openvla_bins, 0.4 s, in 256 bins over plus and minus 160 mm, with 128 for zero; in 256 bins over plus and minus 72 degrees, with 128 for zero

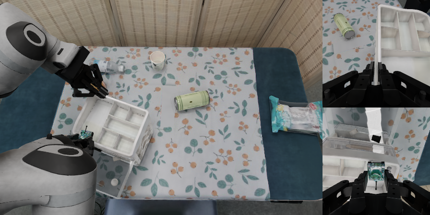R -232 93 602, 5 -9 99, -98 -18 3, 31. L -197 -49 689, 56 51 65, -37 86 -36, 8. Camera 862, -1 -39 -92

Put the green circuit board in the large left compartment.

132 101 163 129 129 128 0 128 128 128 128 128 128 1
